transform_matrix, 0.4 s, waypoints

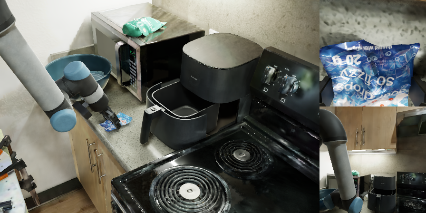R 518 69 15, 41 1 -91, -12 99 -5, 71. Camera 123 -902 787, 44 70 -56, 85 -53 0
matrix: -0.905 -0.123 0.407 0.518 -0.131 0.991 0.008 0.069 -0.404 -0.046 -0.913 0.015; gripper: 0.071

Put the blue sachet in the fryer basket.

matrix: -0.905 -0.123 0.407 0.512 -0.131 0.991 0.008 0.069 -0.404 -0.046 -0.913 0.071; gripper: 0.032
